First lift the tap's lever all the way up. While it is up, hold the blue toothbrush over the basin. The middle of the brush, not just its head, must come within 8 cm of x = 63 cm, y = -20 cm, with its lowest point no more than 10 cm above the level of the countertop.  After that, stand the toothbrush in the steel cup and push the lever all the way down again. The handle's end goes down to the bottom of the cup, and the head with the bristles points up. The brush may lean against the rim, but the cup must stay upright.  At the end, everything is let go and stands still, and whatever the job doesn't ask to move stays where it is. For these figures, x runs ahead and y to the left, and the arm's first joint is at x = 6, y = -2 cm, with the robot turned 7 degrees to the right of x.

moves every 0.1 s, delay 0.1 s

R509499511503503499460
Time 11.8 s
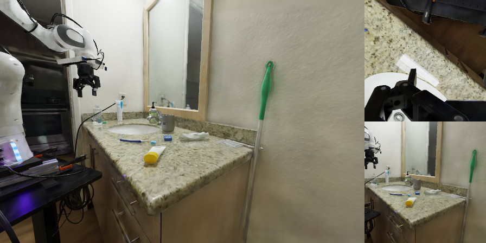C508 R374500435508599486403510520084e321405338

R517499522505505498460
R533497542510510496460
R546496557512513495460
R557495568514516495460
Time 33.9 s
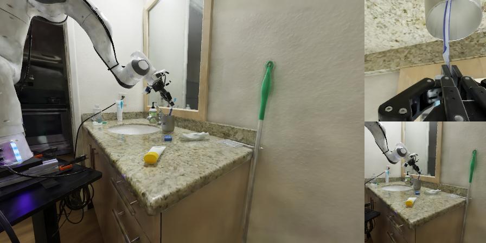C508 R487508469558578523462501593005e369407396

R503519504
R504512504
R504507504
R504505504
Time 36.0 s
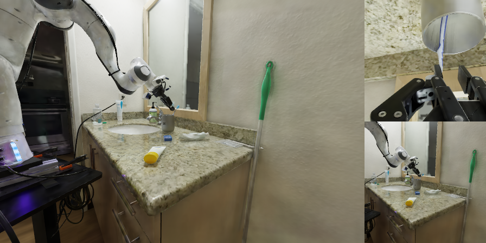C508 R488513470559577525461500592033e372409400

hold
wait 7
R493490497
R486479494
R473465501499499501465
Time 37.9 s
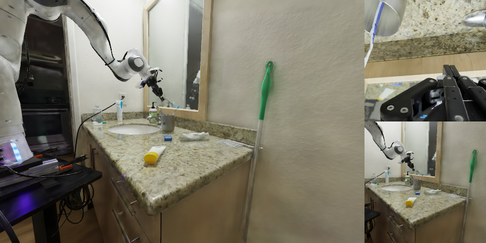C508 R466498500547584529447500585000e364406400

R470506587492487511500
R474516578493488510500
R478525569494490509500
R483532544496493507500
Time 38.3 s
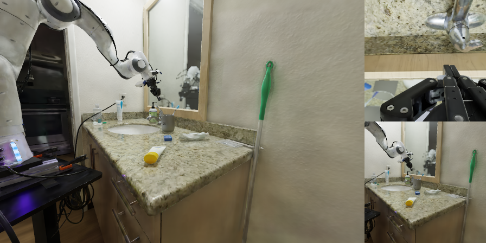C508 R457499522538588528438501579000e368412409

R487534523497495506500
R485528504497497505500
R481519494498497504500
R477513490499498503500
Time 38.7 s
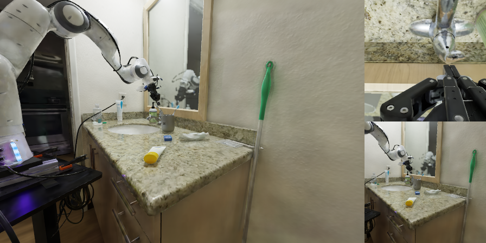C508 R456508527535590527437501577000e371416415

R473512486500498502500
R470515483499498502500
R469517480499498502500
R473517482
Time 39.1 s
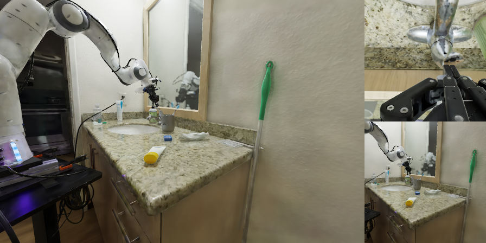C508 R452511525534590528435500576000e370416414

R477516484
R481515486
R483514488
R486511490
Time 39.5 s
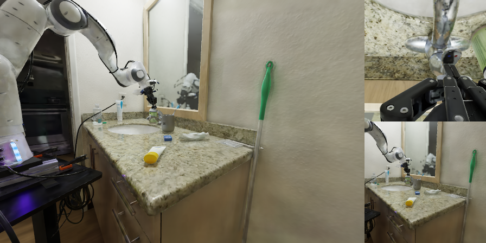C508 R449515523533590528435500576000e369414413

R488507491
R489505492
R489505492
R484494488
R480482484
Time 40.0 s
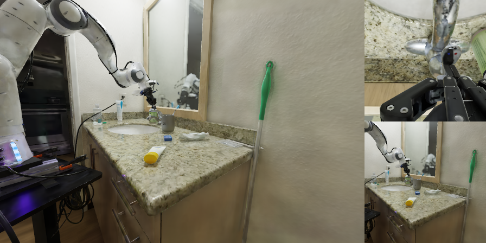C508 R449516523533590529435500576000e368413412

R473459478498500501540
R469438473499501501540
R468433471498501502540
R466437471498501503540
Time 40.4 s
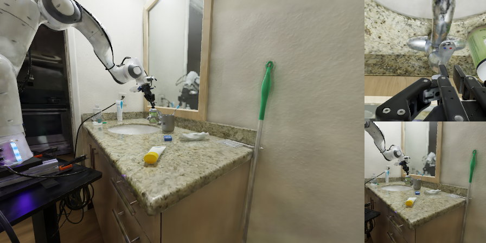C508 R445506520534589529435501576016e364410408

R471459477498500504540
R477481484498499504540
R483497489498498504540
R487504493497498504538
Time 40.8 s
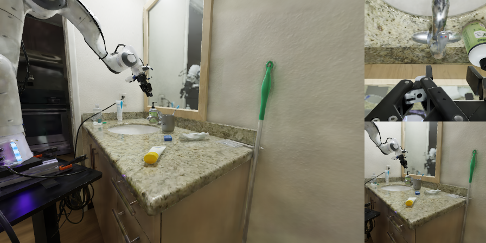C508 R440492515535589528437501577055e357403401

R489504495498498504529
R490501497498498503520
R491499498499498502511
R493498498
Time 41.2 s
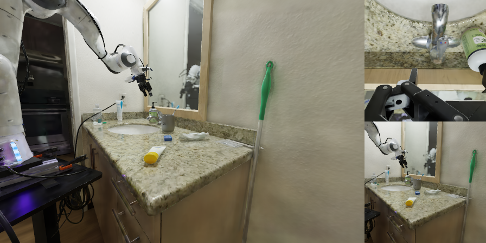C508 R439494514533590528436500577083e357403400

R495498498
R498498498
hold
hold
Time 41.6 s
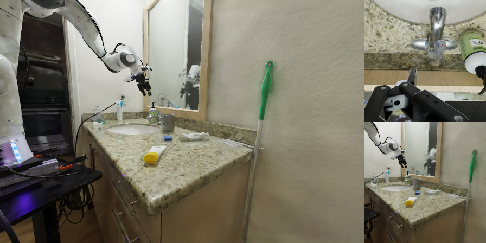C508 R437493514532591527435500576084e356403400

hold
hold
hold
hold
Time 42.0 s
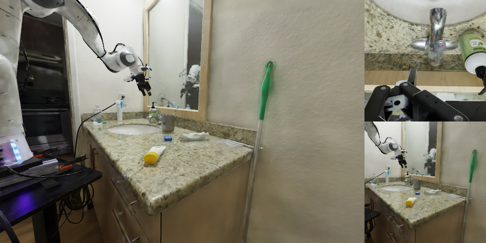C508 R437493514532591527435500576084e356403399

hold
hold
hold
hold
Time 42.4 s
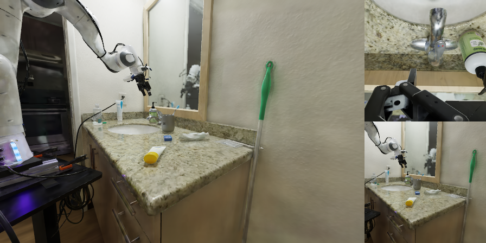C508 R437493514532591527435500576084e356403399

hold
hold
hold
hold
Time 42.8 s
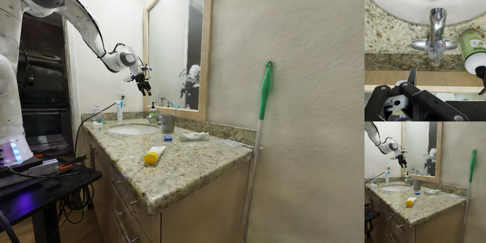C508 R437493514532591527435500576084e356403399

done
